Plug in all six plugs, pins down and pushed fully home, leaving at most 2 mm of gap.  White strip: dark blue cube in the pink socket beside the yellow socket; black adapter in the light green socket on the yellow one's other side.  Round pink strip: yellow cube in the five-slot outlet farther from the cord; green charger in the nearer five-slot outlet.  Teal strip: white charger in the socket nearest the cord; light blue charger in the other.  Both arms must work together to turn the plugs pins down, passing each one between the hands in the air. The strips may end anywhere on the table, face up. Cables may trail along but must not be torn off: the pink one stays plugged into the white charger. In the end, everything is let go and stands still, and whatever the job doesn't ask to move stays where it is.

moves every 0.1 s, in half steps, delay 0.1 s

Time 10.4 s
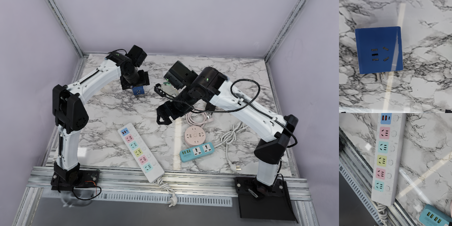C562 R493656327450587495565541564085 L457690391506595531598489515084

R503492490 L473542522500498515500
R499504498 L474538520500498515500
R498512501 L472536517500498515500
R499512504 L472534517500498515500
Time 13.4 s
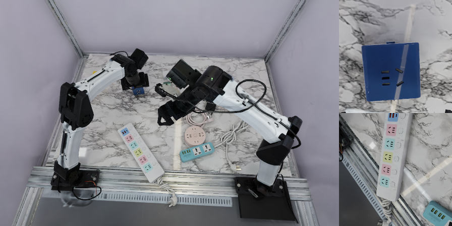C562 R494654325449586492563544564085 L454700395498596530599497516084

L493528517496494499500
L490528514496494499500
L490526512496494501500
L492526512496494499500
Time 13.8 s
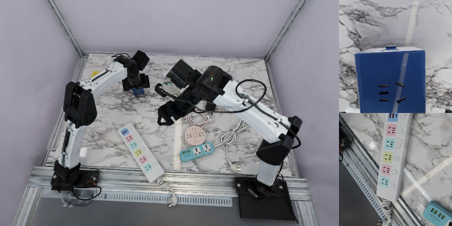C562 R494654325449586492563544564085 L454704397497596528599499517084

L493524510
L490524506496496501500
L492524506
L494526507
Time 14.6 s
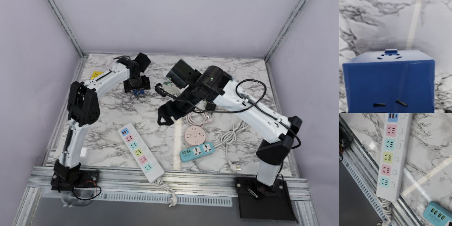C562 R494654325449585493563543564085 L454709398495597525599501517084

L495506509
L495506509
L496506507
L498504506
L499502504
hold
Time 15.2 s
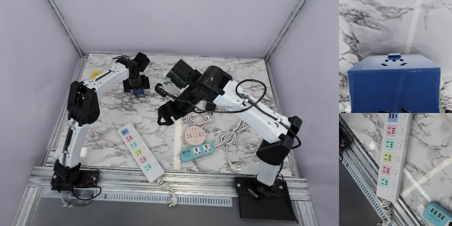C562 R494654325449585493563543564085 L453710399495597526598500518084

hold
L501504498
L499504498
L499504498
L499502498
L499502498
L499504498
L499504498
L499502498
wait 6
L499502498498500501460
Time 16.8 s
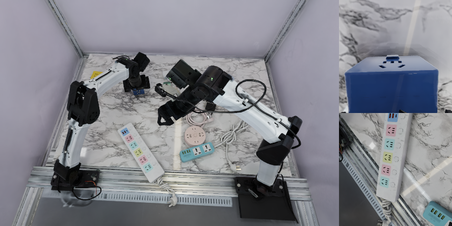C562 R494654325449586493563543564085 L453710399496597526598499519084

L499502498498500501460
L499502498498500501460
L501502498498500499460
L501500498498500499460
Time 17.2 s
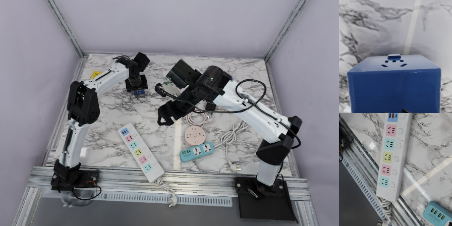C562 R494654325449586493563543564085 L453710399496597526598499519060

L501500498498500499460
L501472498
L501442498
L508414492507506498490
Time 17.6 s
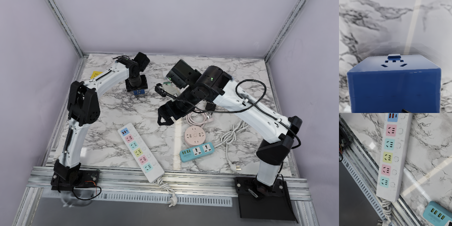C562 R494654325449586493563543564085 L453709399495597524598500519060

L515390490517514492490
L519384485524518490490
L527364477535528485490
L538346475548534478490
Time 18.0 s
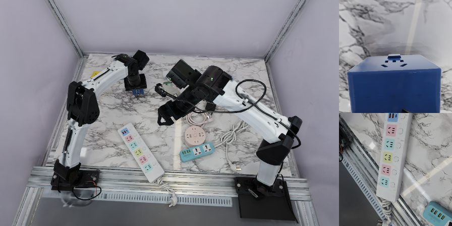C562 R494654325449586493563543564085 L452705396495597523599501516060

L545348471557540474490
L551354473562544472490
R511492505501502502500 L552372471564544472490
R522484510503504505500 L554384470565544475490
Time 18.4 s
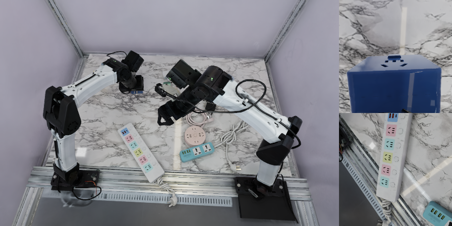C562 R494654325449586493563543564085 L454693388505594535600494503060

R547470517508506508500 L558400471563540476490
R568446525513510514500 L564406472562536478490
R576426526517510519500 L564412481560532478490
R579414520521508522500 L560416478558528479490
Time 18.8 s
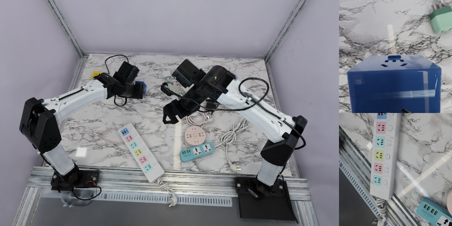C562 R500655329450586495567543561085 L458687377520585549597488480060

R579424514521506521500 L557416474558524479490
R580438512520506518500 L556416470560522479490
R557454506515504515500 L547414486553516482490
R531468500513500514500 L550414479553514480490
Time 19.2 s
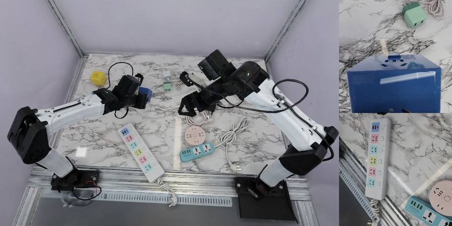C562 R513646332444582506568542560085 L464687369530577556593489466060

R509480496513498514500 L552416469555514476490
R503490497511498513500 L550424456556514476490
R474498490506496510500 L554422442555516474490
R444500486502492509500 L553414444556514470490
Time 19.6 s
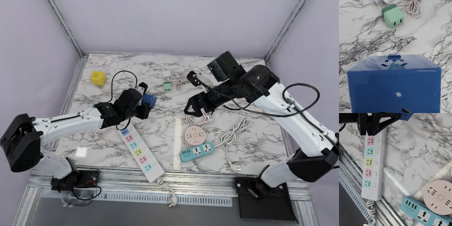C562 R517647333442581509568542560085 L470688360537569563589492456060

R421510486498490506500 L549412443555514466490
R430514489497492503500 L539410465548508468490
R431522493495496503500 L534412462545506465490
R431514493497498503500 L531412455544504462490
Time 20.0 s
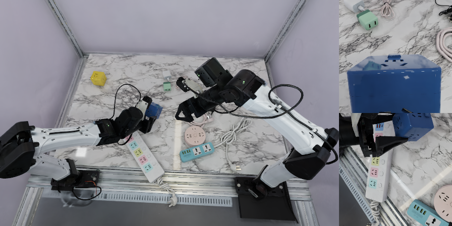C562 R509650329442581505564543564085 L475688349546559566584495446060

R421516486497496503500 L529418435544506462490
R433512487 L525418449537504465490
R436516490497500503500 L520414450536504460490
R444512493499502504500 L512412451535502458490
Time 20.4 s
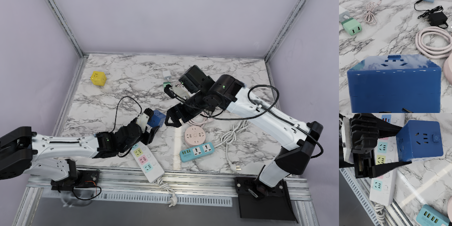C562 R499657326444583499563544564085 L479688338555548568579497439060

R442512492 L505418445533500457490
R444516491501500504500 L509420446528502460490
R459508497 L507416469523498461490
R470504502 L502418480521496462490
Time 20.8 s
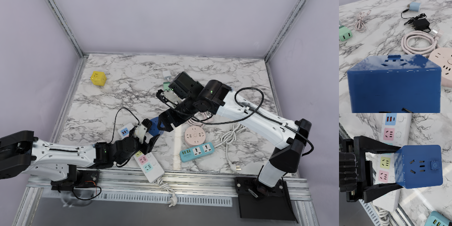C562 R492662324444583497563544564085 L480688328561539569575497434060

R478502504 L497422482519494464490
R481506503 L493428479518496466490
R484510500 L496432478515498469490
R485514500 L494432484513498468490
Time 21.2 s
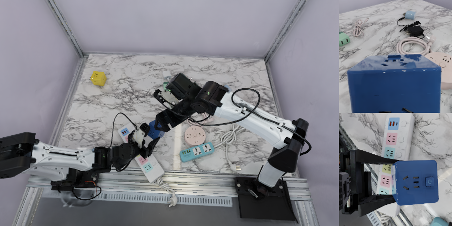C562 R490662324443582498562545564085 L480686325564533570575496434060

R486514498 L496432486513496468490
R486512498 L494434484513496470490
R486512498 L495438482513496470490
R488510499 L495438488510496472490
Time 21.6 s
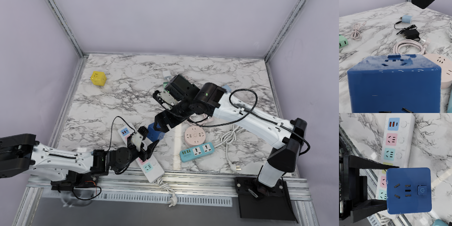C562 R489663324443582499562545564085 L480685322565529570574495433060

R490508499 L495438496510496474490
R492508500 L495440503509496476490
R492506498 L496440501509496476490
R492506498 L496442501509496476490
